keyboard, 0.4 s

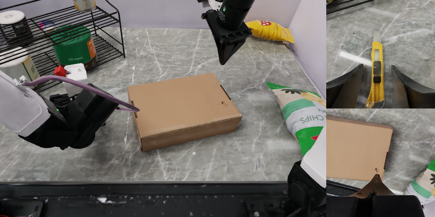R 156 331 484, -12 96 26, 91 0 42, 0. L -207 469 411, -33 38 86, 94 2 35, 54. Camera 495, 2 73 68, 100 -3 0

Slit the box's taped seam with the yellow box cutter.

L> a1 f9 w1
